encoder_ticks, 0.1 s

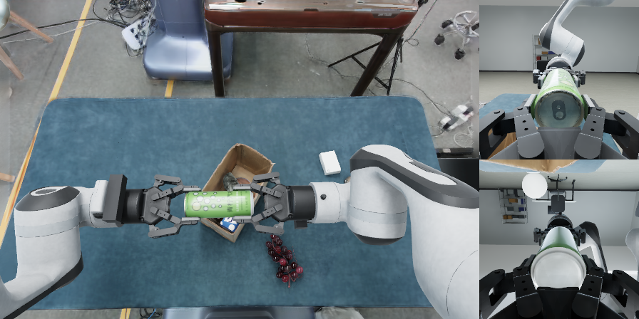R joints -10 4 6 -147 85 87 -16, 392 -17 291, -5 100 1, -100 -5 -1, 54. L joints -28 1 42 -151 -80 84 106, 386 83 288, 5 -100 0, -100 -5 1, 54. Camera 245 -16 875, 39 0 -92, 3 -100 1
1934,2091,2121,374,3012,3034,1862,54,1732,2056,2522,332,1134,3008,3260,54

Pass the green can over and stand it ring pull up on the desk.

1936,2081,2122,367,3010,3044,1871,78,1732,2056,2522,332,1134,3008,3260,14
